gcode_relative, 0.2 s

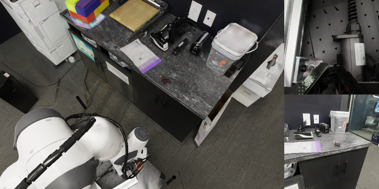R 217 -38 -9, -43 10 -90, 21 98 0, 44. Camera 215 -209 1060, 33 31 -89, 68 -73 0

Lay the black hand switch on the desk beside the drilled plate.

G91 G1 X2.1 Y-0.6 Z4.6 A0.0 B0.0 C0.0 S3.1
